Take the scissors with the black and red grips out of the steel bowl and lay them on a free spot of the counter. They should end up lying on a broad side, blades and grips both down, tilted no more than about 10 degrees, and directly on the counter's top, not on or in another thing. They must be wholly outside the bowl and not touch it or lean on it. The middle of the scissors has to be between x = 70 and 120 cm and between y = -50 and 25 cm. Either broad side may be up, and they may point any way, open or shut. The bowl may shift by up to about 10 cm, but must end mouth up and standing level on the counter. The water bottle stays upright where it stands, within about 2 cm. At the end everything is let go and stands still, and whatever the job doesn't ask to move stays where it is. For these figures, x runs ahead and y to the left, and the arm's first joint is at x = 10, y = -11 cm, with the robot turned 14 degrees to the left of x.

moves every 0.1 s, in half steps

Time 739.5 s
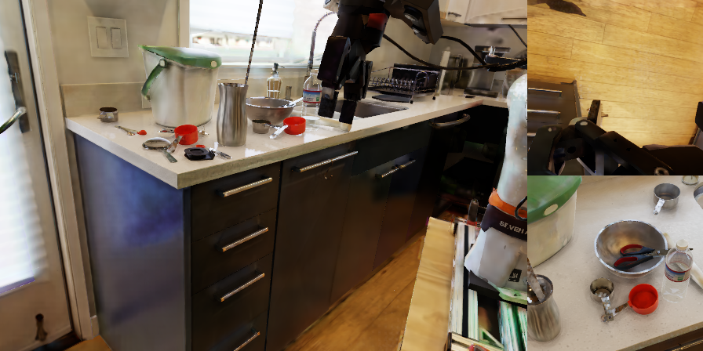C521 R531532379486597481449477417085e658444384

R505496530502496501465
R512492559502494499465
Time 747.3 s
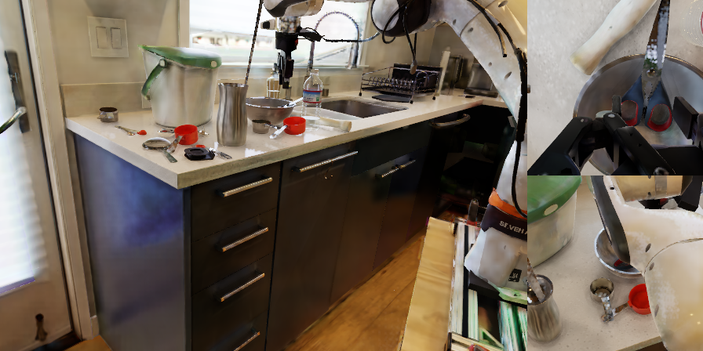C521 R521539562504599513519512403050e582479452

R495492505
R497496503
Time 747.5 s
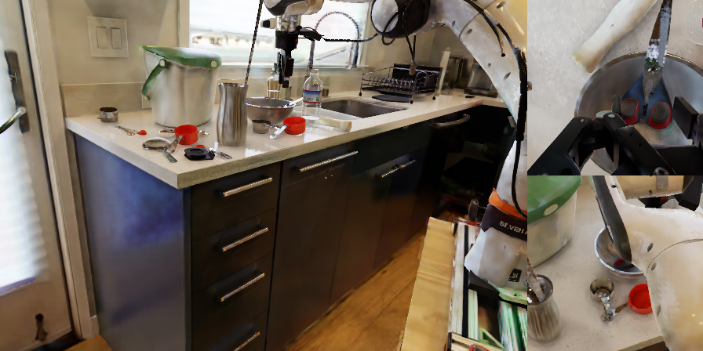C521 R521538563503599513520512403050e582480452

hold
hold
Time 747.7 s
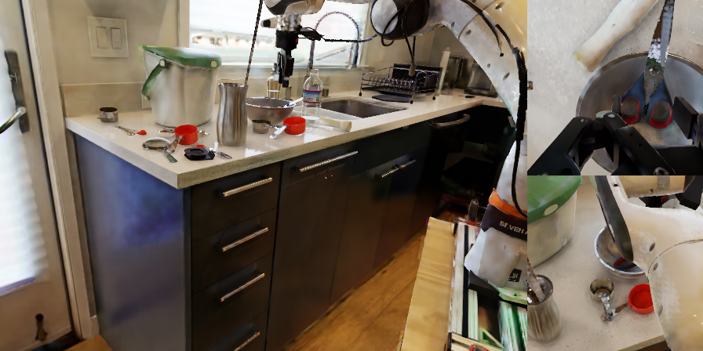C521 R521538563503599513520512403050e582481453

hold
hold
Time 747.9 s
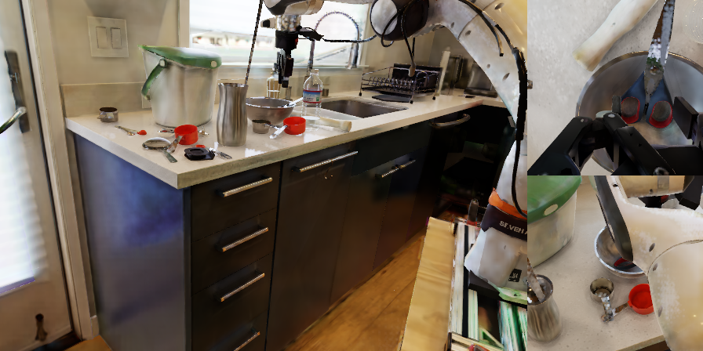C521 R520538563503599512520512403050e582481453

hold
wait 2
R507516496500504494500
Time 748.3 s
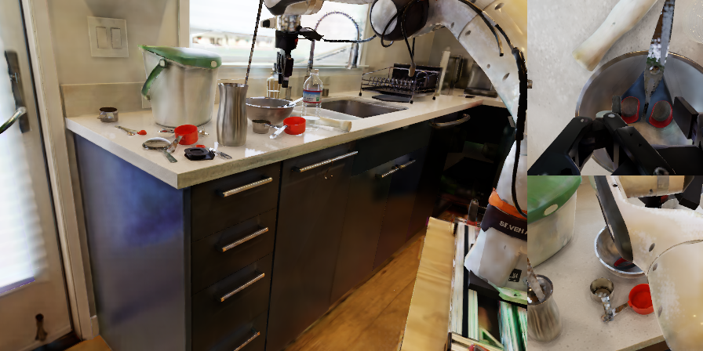C521 R520538563503599512520512403050e582481453

R513532491500506485500
R519548490501506480500
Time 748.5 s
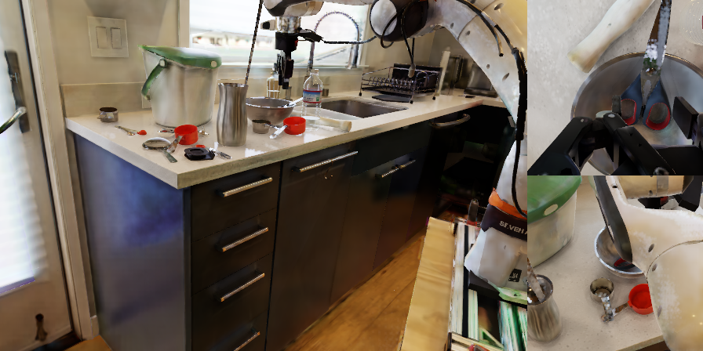C521 R521540562504599511520510402050e581482453

R523558491503508472500
R524558496505508474500
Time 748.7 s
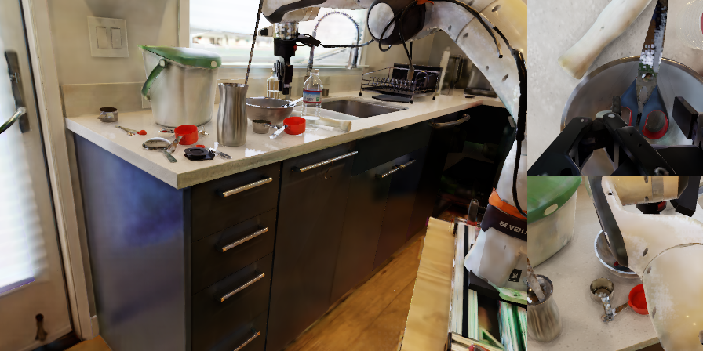C521 R522545561509599509520507402050e580483453

R521552499506508477500
R517534505506508483500
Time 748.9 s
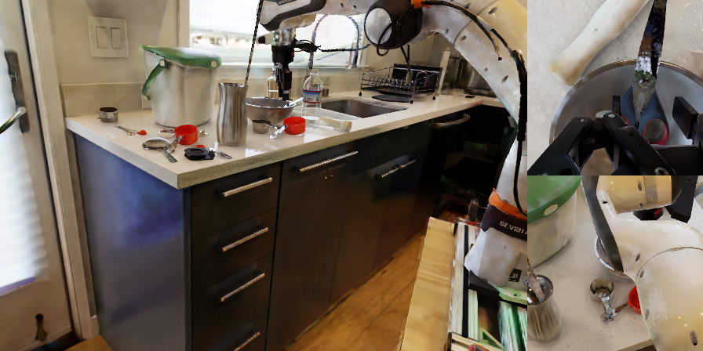C521 R522550560512599509520506402050e579485454

R517524506505506487500
R516518508507506489500
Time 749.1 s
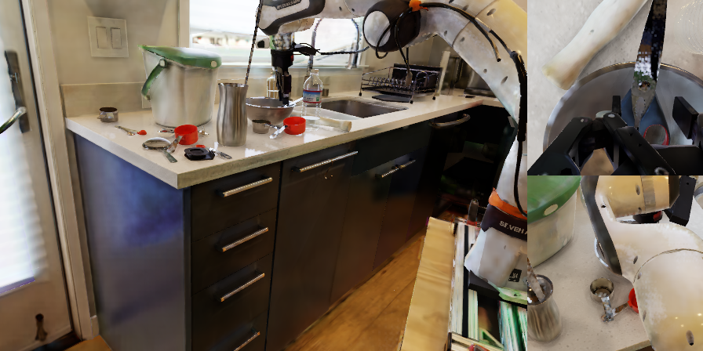C521 R523552560514599508519505402050e579486454

R516516510507504489500
R514512510506504491500
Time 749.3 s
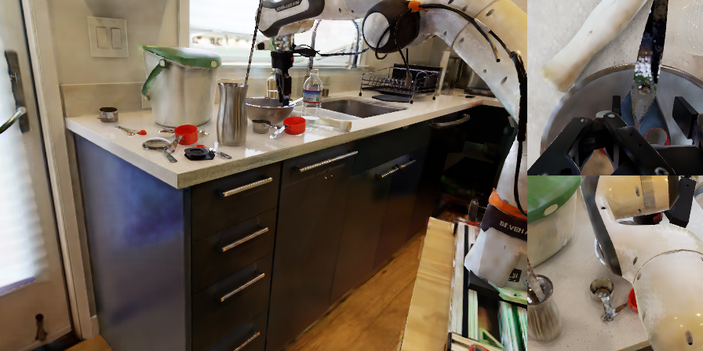C521 R523554560514599508519505402050e579487454

R514514510506504491500
R513514512508504492500
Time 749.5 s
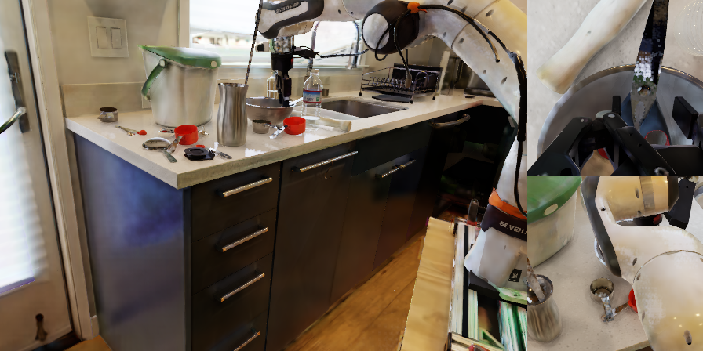C521 R523554559515599507519504402050e578487454

R513516512508504492500
R513518512508504492500
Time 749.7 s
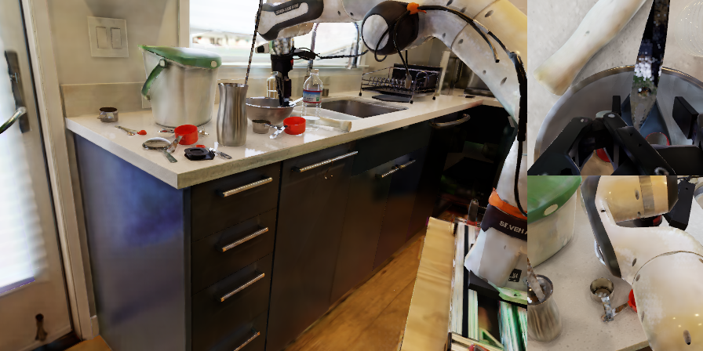C521 R523556559515599507519504402050e578488454

R513514512508504492500
R511510513508504492500
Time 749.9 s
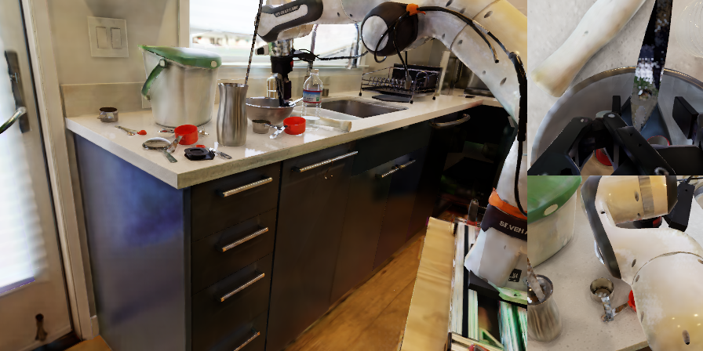C521 R523557559516599507519503402050e578488454

R511504513508504494500
R511502513510504494500
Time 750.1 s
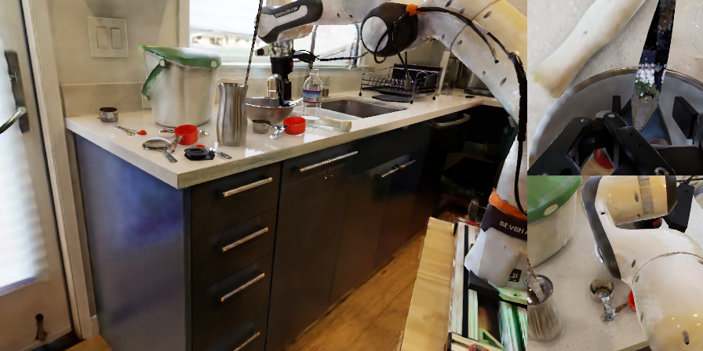C521 R523558559516599506519503402050e578488454

R511500513510504494500
R511500513510504494500
